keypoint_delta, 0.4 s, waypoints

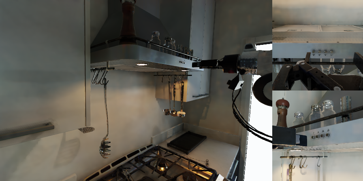R 282 -69 634, -70 -1 71, -71 0 -70, 84. Camera 685, 0 8 100, 100 -2 0

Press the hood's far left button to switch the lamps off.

R507506495501501502496501495
